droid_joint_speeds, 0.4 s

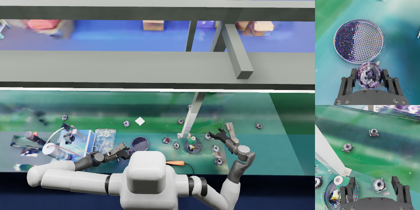R joints -20 42 55 -116 13 58 70, 369 -436 218, 76 32 -57, 37 -93 -3, 72. L joints 13 105 39 -133 -55 -9 -5, 257 175 52, 39 -65 -65, -86 -51 -1, 51. Camera -88 -41 1282, 53 1 -85, 2 -100 0

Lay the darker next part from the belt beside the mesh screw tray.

[0.00, 0.00, 0.00, 0.00, 0.00, 0.00, 0.00, 0.00, 0.09, -0.18, 0.02, -0.01, 0.18, 0.09, 0.10, 0.50]
